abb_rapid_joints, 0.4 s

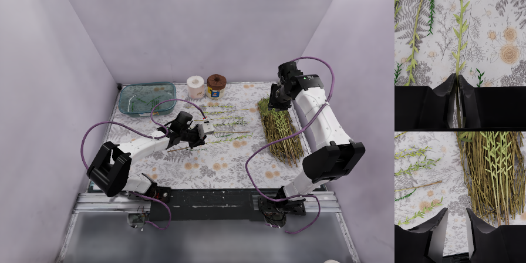R joints 11 97 102 -66 8 16, 378 -243 229, 51 -6 -86, -12 -99 -1, 26. L joints -32 78 42 -9 31 29, 249 65 91, 25 -75 -61, -96 -30 -2, 5. Camera -145 41 850, 51 7 -86, 9 -100 -3
T_ROB_R: MoveAbsJ [11.2,97.2,101.8,-65.6,8.0,16.3], vmax, fine, tool0;
T_ROB_R: g_MoveTo 25.9;
T_ROB_L: MoveAbsJ [-31.8,78.1,41.7,-9.4,31.0,28.8], vmax, fine, tool0;
T_ROB_L: g_MoveTo 5.4;

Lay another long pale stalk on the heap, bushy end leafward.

T_ROB_R: MoveAbsJ [29.9,104.7,106.8,-74.0,16.1,41.0], vmax, fine, tool0;
T_ROB_R: g_MoveTo 26.2;
T_ROB_L: MoveAbsJ [-56.1,76.1,52.5,-13.8,-17.7,-12.9], vmax, fine, tool0;
T_ROB_L: g_MoveTo 0.0;
